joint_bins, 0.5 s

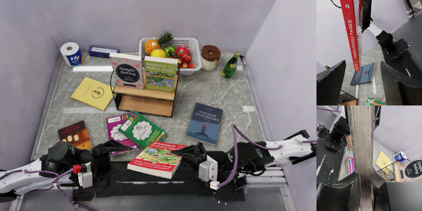R joints 104 24 38 -14 14 -41, 5 -66 327, 1 100 0, 75 -1 66, 15. L joints -77 7 21 -1 24 35, 4 88 308, -19 -96 22, -77 1 -64, 61. Camera -185 2 969, 51 -2 -86, -1 -100 2

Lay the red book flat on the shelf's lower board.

126 128 128 128 124 127 0 128 127 128 127 127 128 174
